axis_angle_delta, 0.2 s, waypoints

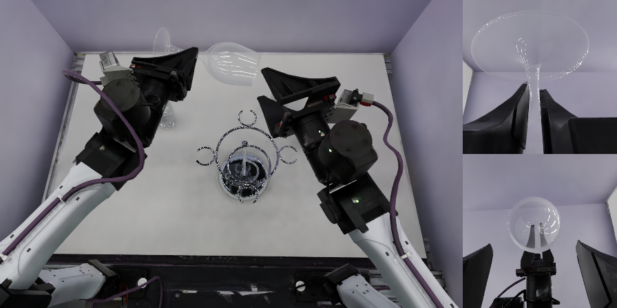R 368 -98 401, 93 36 -1, -1 0 -100, 86. L 443 55 401, 97 -25 -1, 1 -1 100, 10. Camera 71 -37 850, 35 2 -94, 2 -100 -1

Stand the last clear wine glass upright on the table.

right position: -0.1 0.0 -0.3; rotation: -0.49 0.76 0.43 0.5; gripper: 8.6
left position: 0.1 0.0 0.0; rotation: 0.35 -0.63 -0.69 0.2; gripper: 0.0
